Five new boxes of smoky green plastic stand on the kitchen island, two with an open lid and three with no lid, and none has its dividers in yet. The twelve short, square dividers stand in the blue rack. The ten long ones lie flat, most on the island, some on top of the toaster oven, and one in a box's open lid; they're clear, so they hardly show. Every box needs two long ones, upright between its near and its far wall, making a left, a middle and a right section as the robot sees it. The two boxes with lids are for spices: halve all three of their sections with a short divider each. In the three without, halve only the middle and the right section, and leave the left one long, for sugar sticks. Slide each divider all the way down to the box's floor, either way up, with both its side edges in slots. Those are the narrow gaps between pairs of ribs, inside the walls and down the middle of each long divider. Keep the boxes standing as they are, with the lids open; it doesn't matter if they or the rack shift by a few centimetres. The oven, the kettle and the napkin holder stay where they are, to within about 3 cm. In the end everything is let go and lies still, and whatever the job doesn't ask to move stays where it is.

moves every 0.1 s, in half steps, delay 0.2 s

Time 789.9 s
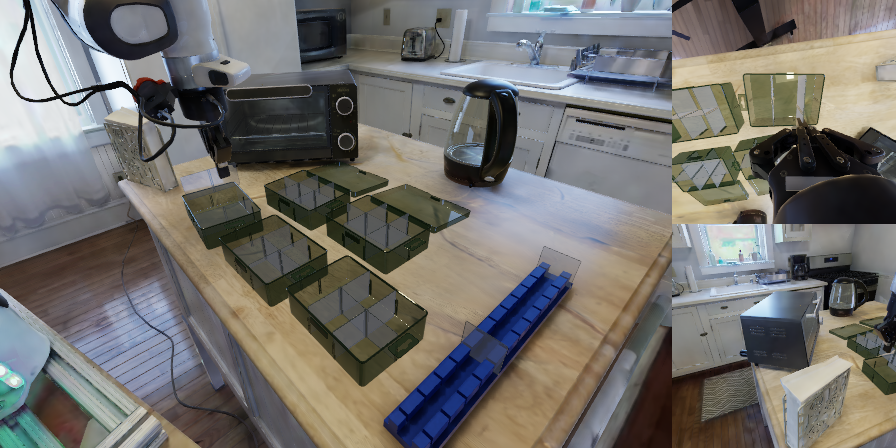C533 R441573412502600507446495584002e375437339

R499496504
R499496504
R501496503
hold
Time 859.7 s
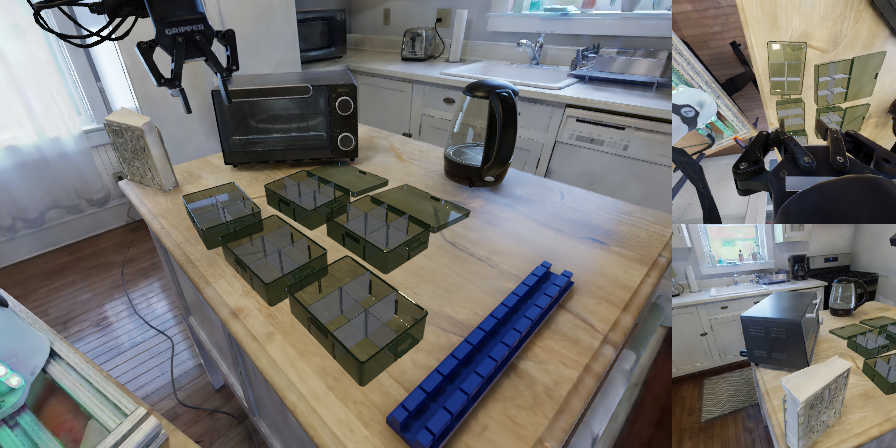C533 R448535392514598485584496555060e353440321

R489492503
R496494501
R498496499
hold
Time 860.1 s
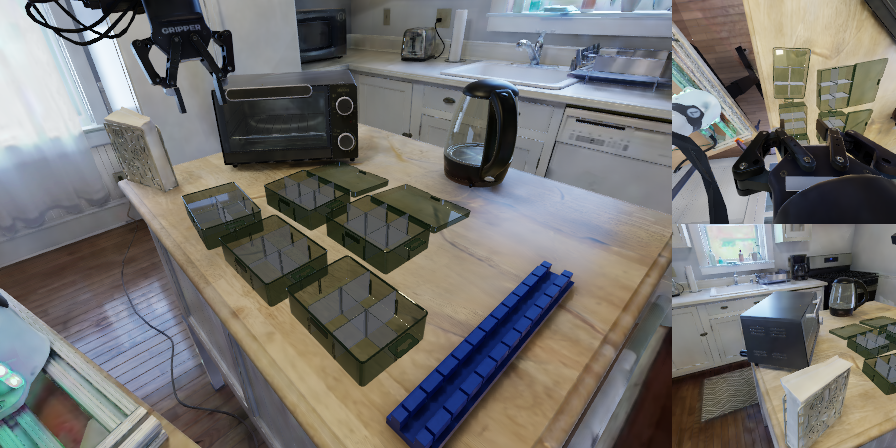C533 R445535392511599487583498556060e353440320

hold
hold
hold
hold
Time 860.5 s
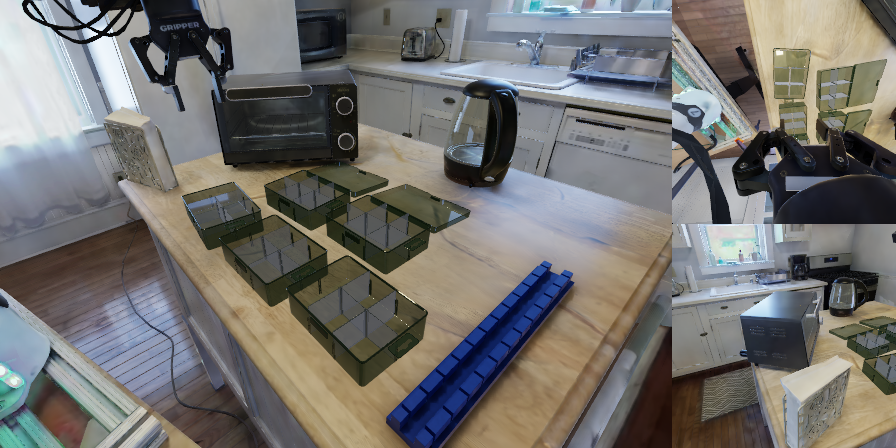C533 R445534392511599487583498556060e352440320

hold
hold
hold
hold
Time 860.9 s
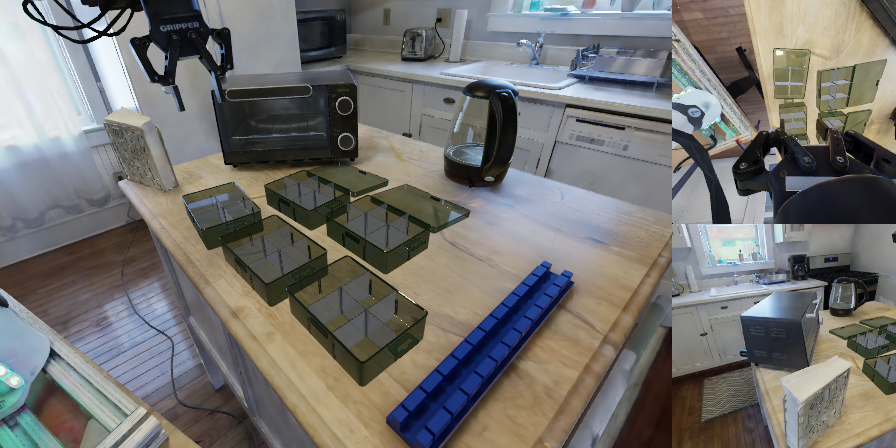C533 R445534392511599487583498556060e352440320

hold
hold
hold
hold
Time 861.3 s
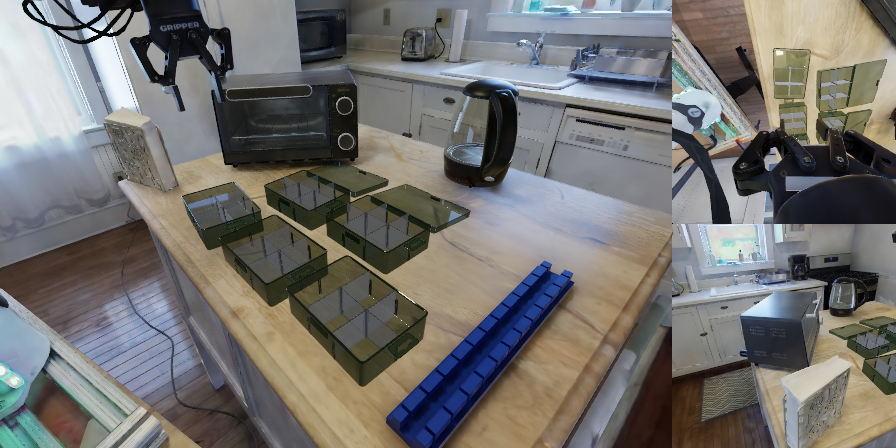C533 R445534392511599487583498556060e352440320

hold
hold
hold
hold
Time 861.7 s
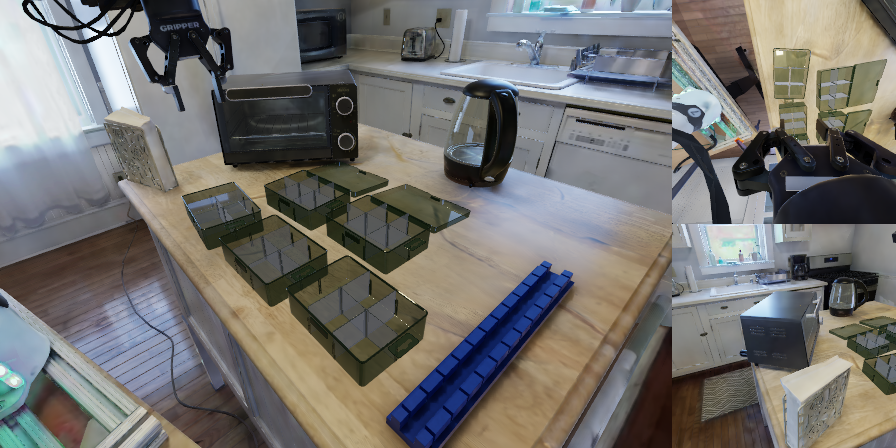C533 R445534392511599487583498556060e352440320

done
